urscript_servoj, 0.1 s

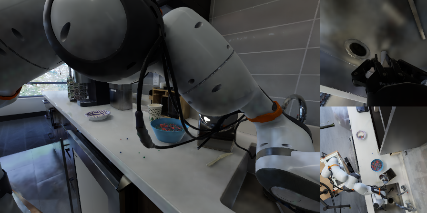R joints -58 62 -5 -74 47 145 -114, 424 -672 21, 45 -8 -89, -25 95 -21, 36. Camera -8 -443 433, 86 45 -23, 47 -88 3
servoj([-1.0057, 1.0747, -0.0806, -1.2835, 0.8123, 2.5385, -1.9849])
rq_move(149)

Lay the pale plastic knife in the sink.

servoj([-0.9655, 0.9696, -0.1310, -1.3563, 0.7851, 2.5041, -1.8956])
rq_move(172)
